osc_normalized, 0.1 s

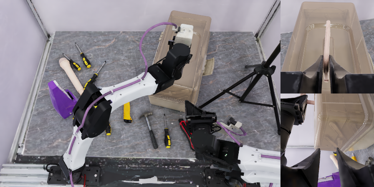R 217 -134 198, 99 -4 -10, -10 -18 -98, 31. L 452 -113 256, 96 -25 -14, -25 -97 3, 8. Camera -169 17 962, 50 3 -87, 2 -100 -3

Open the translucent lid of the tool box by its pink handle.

[0.000, 0.000, 0.000, 0.000, 0.000, 0.000, 0.28, -0.005, -0.004, 0.002, 0.000, 0.000, 0.000, 1.00]
